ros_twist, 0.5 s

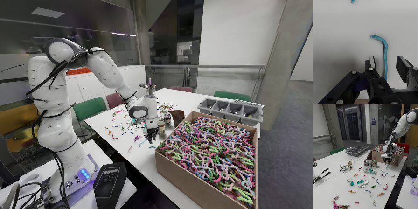R 418 -188 77, -2 1 -100, 100 8 -2, 36. Camera 6 -647 641, 66 63 -41, 66 -74 -7

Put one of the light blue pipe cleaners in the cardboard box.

twist: {linear: {x: 0.001, y: 0.000, z: 0.001}, angular: {x: 0.00, y: 0.00, z: 0.00}}
gripper: {position: 0.036}
